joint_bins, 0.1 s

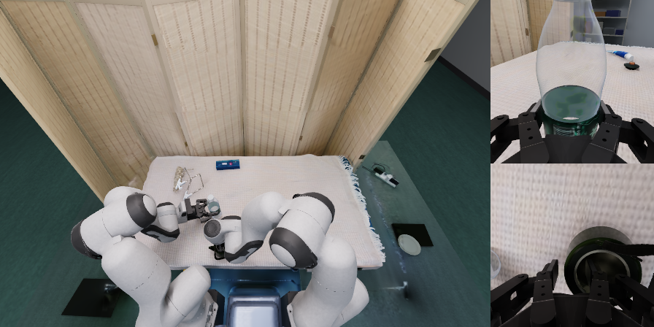R joints 26 22 26 -137 -49 159 130, 294 166 53, 18 4 -98, -97 -18 -18, 35. L joints 47 28 -21 -140 -77 112 119, 452 212 103, 35 -90 -26, -93 -36 0, 59. Camera -43 0 1138, 62 3 -79, 2 -100 -3

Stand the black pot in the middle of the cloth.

128 128 128 128 128 128 128 1 128 126 128 127 128 128 127 59
